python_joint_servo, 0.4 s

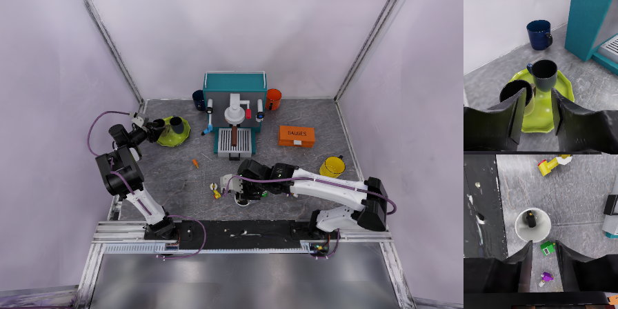R joints 66 77 63 -45 -3 -28, 125 -19 142, 13 49 -86, 98 5 18, 35. L joints 29 106 52 42 64 17, 450 381 140, 81 -58 -9, -59 -80 -9, 37. Camera -171 29 951, 50 1 -87, 0 -100 -1
right.servo_j([1.155, 1.349, 1.093, -0.789, -0.059, -0.481])
right.gripper.move(0.035)
left.servo_j([0.501, 1.852, 0.904, 0.729, 1.115, 0.302])
left.gripper.move(0.037)

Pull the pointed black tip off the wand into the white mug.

right.servo_j([1.155, 1.345, 1.122, -0.850, -0.057, -0.481])
right.gripper.move(0.036)
left.servo_j([0.262, 1.843, 1.421, -0.341, 1.068, 1.058])
left.gripper.move(0.036)
